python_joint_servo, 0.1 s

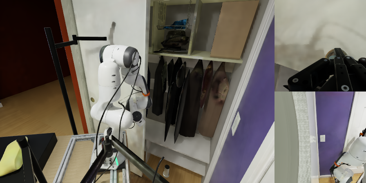R joints 57 3 -5 -167 141 133 -73, 172 368 9, 5 82 -57, 17 55 81, 0. Camera 60 -637 747, 12 89 -44, 99 -13 0
arm.servo_j([1.001, 0.052, -0.083, -2.913, 2.469, 2.313, -1.280])
arm.gripper.move(0.000)

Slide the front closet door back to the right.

arm.servo_j([0.991, 0.078, -0.095, -2.930, 2.557, 2.290, -1.336])
